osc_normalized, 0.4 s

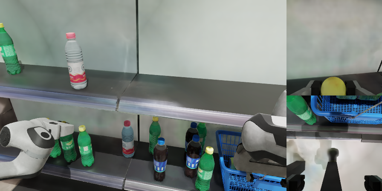R 326 -254 307, -1 0 -100, 1 -100 0, 78. L 530 565 237, 90 -11 -42, -12 -99 1, 30. Camera -120 15 774, 87 20 -45, 22 -98 0

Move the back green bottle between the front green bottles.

[0.000, 0.000, 0.000, 0.000, 0.000, 0.000, -1.00, -0.001, 0.001, -0.025, 0.006, -0.004, -0.007, 1.00]
